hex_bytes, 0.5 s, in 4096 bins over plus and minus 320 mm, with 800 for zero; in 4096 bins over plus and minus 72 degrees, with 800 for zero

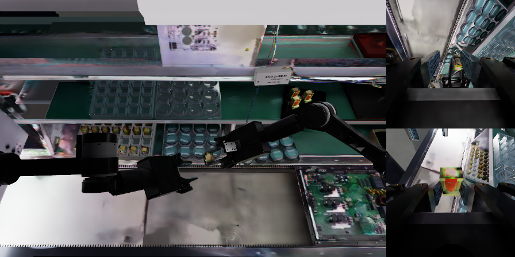R 56 737 347, -66 75 4, -22 -24 95, 30. L -10 704 287, 46 79 40, -34 -26 90, 41. Camera 1016, 0 85 53, 100 0 0

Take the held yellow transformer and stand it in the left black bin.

2AAB564CA5137B8C89AB88008008008008008007D7
